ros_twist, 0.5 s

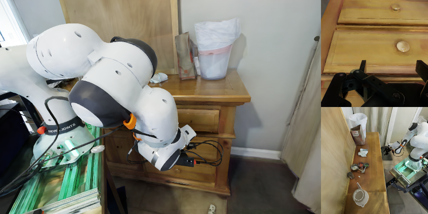R 477 34 -271, 35 54 -77, -84 55 0, 88. Camera 208 -583 347, 24 85 -46, 94 -32 -11

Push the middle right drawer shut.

twist: {linear: {x: 0.000, y: 0.002, z: -0.001}, angular: {x: 0.00, y: 0.00, z: 0.00}}
gripper: {position: 0.088}
